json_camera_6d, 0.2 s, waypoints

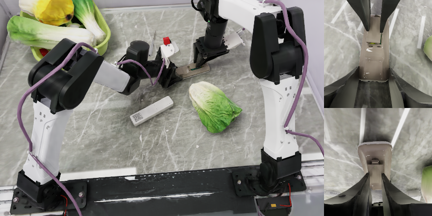R 135 -163 863, 2 50 87, 29 83 -48, 22. L 55 -128 863, 88 -18 44, 39 81 -44, 49. Camera 715, 0 -49 -87
{"right": {"position": [0.135, -0.163, 0.863], "rotation": [0.958, -0.258, 0.129, 0.288, 0.826, -0.484], "gripper": 0.022}, "left": {"position": [0.055, -0.128, 0.863], "rotation": [0.271, -0.560, -0.783, 0.386, 0.809, -0.444], "gripper": 0.049}}

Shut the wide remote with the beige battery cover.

{"right": {"position": [0.129, -0.168, 0.850], "rotation": [0.948, -0.277, 0.159, 0.319, 0.837, -0.444], "gripper": 0.016}, "left": {"position": [0.055, -0.128, 0.863], "rotation": [0.271, -0.560, -0.783, 0.386, 0.809, -0.444], "gripper": 0.034}}
